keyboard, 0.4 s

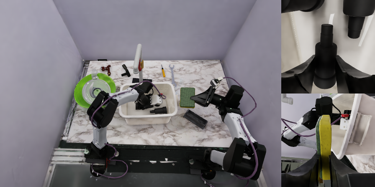R 260 722 421, -86 8 50, 21 95 21, 13. L -4 942 489, 34 93 13, 5 12 -99, 37. Camera 974, -2 85 53, 100 3 0

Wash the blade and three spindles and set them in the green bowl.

R> x13 L> a1 r42 s17 k2 q7 l2 x37
